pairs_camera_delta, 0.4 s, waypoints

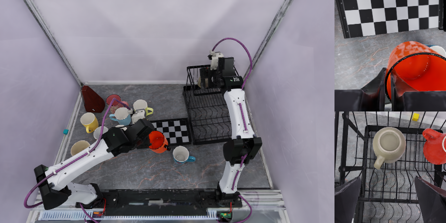R 217 -152 909, -14 -32 94, 98 -17 9, 82. L -91 131 814, 19 -7 98, 97 -12 -20, 6. Camera 981, 0 -53 -85

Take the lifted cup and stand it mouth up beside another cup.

R: position x=-1 y=-15 z=+2 rotation rx=+3.0 ry=-1.0 rz=-1.1 grip=-1 | L: position x=+4 y=+59 z=+64 rotation rx=-4.8 ry=-10.3 rz=+8.8 grip=-6
